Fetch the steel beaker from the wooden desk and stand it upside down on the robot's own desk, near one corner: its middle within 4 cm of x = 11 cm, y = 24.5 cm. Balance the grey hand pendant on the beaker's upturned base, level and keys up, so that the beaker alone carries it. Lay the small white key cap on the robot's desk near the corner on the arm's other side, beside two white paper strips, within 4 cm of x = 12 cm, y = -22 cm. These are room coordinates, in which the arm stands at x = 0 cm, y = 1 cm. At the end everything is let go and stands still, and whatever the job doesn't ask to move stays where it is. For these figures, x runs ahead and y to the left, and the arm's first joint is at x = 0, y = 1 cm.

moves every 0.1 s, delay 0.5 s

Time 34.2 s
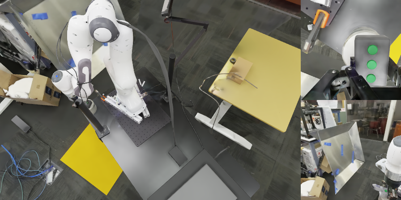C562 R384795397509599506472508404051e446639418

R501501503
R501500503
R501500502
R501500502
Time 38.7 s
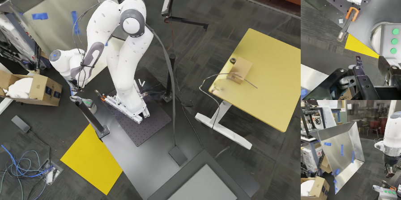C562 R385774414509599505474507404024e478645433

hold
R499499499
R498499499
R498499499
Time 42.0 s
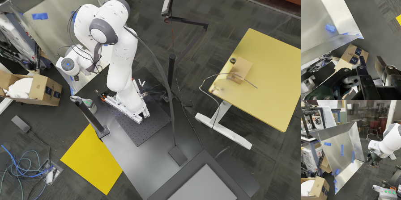C562 R364780449472585544533552421023e453638417

R552536467483478484500e463509520
R555531467482479483500e467510521
R557526468482481483500e470510522
R557521469482483484500e474510523
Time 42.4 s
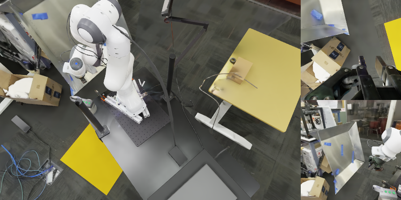C562 R373792444471591530562541433023e441639419

R556516471483484485500e478510523
R552512473484485486500e481510522
R547508475484487487500e484509520
R541505476485490489500e487508518
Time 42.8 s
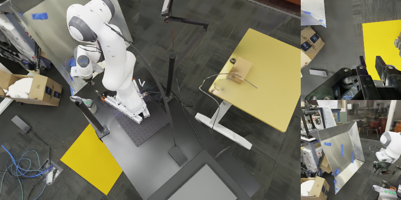C562 R384800439479596516578527443023e434641424

R534502477487493490500e489507515
R528500480489495492500e493505511
R521498482491496494500e495504507
R516497483492499495500
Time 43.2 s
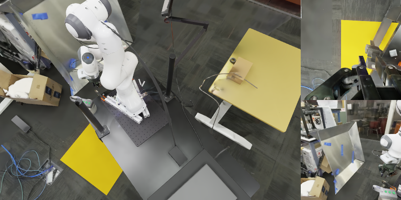C562 R397804436488599504588512454023e430643429

R515496483493500496500
R514496484493500496500
R514496484493500496500
R513497487494500496500
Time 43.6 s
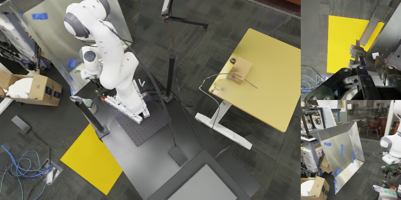C562 R402806434493600498591505459023e427645432

R509498491496500497500
R505499494
R501500497
hold
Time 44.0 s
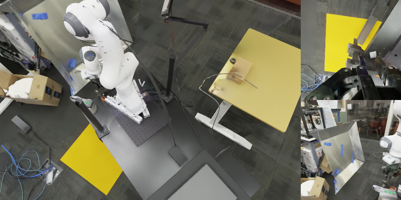C562 R404805432495600495591503460023e427645432

hold
hold
hold
R499507501502498500500
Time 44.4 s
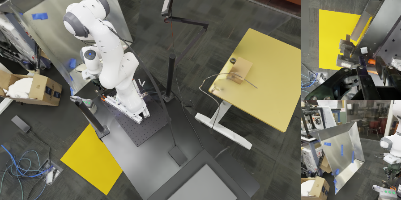C562 R406805429497600491591499459023e426645433

R499515501503495500500
R499524501504495500500
R498532501506495499500
R499533501506497499500
R500532501505498498500
R499526501504499499500
R499522501504500499500e485512513
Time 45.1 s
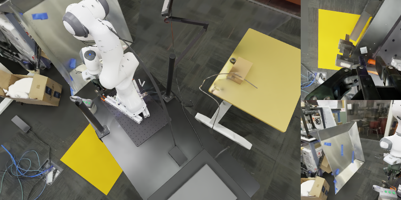C562 R406806429497600492592499461023e424646434

R498517502504501500500
R499513502504500500500
R501509504503500500500
R501507505503500500500
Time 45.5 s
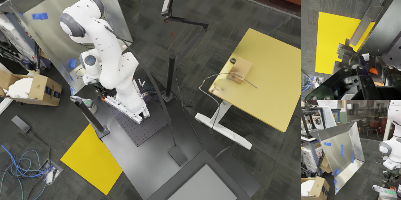C562 R406814429499600496594499465023e419650438

R501506505
R501505505
R501505505
R501504504
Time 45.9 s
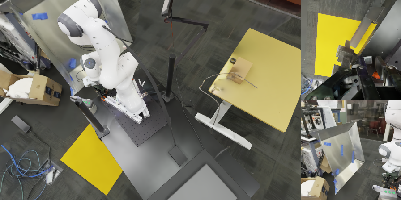C562 R406818429500600497593499464023e415653440

R501504504
R502503503
R503502502
R503500501
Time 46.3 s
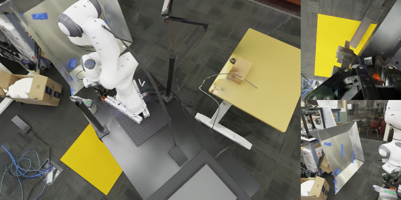C562 R406818429500600497593499463023e415653440

R503499500
R501499500
hold
hold
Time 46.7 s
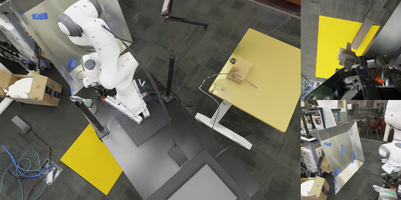C562 R405819430500600499593500463023e415653441

hold
hold
hold
hold
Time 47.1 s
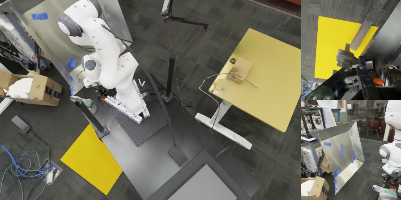C562 R406819430500600499593500464023e415653441

hold
hold
hold
hold
R499499500500500500487
R500499500500500500487
R500500500500500500490
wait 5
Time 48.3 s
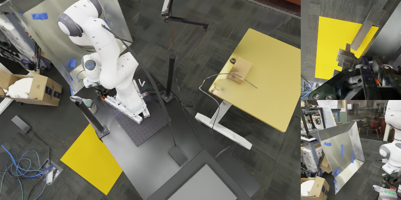C562 R406819430500600500593500464013e415653441

R501493500499500500500
R502486501498500501500
R504474503496500501500
R505463506494500502500
R512458518494506503500
R518456528495512503500
R529464539496520503500
R536472546498526502500
R542479548498531502500
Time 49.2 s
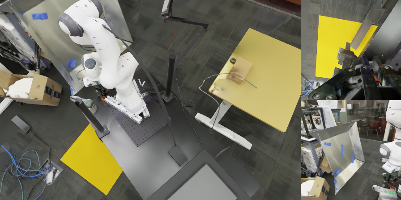C562 R406815430499600497593499463013e419651439

R545483548498533501500
R546486544498534501500
R546488542498534501500
R546490539498534501500
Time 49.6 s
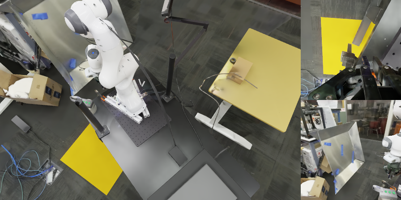C562 R411805440495600494585501447013e431645437

R546491538498535501500
R547493535498536501500
R547495532498537501500
R548497528498538501500
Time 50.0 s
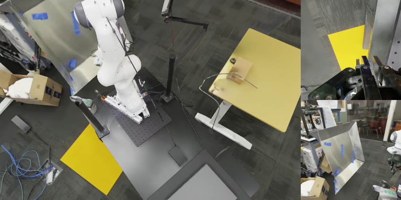C562 R425802454493600497561502421013e442643439

R550500525497538500500
R552503519496538500500e514507518
R554507516496538500500
R555512510495535499500
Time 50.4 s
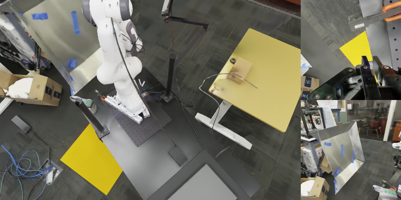C562 R439800464491600500530503405013e450643440

R555516506495532499500
R553525503495526498500
R550533501495522497500
R542539498495514495500
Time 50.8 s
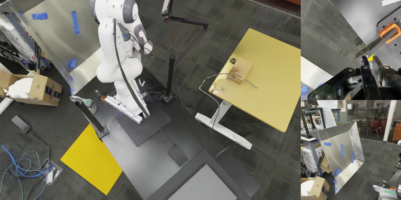C562 R453799470491600505491504400013e457643441

R532542496494508495500
R521537496494503496500
R514532497495500497500
R511526499497499498500e522516518
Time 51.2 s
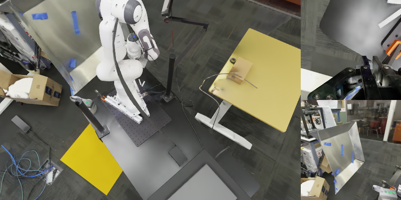C562 R466803473493600506461503408013e462646445

R509521499497499498500
R509516499
R508513499e512509510
R506511500e510508508
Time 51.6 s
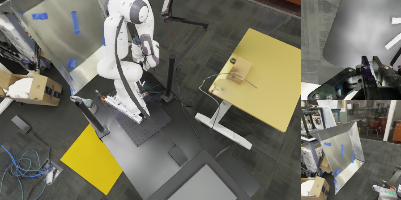C562 R473811472498600502454501411013e469649450

R505510499
R504509496
R503508494
R502508494
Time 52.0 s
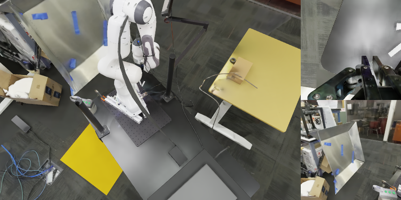C562 R475815472499600501455501411013e473651452

R502507495
R501505497
R501503499
hold
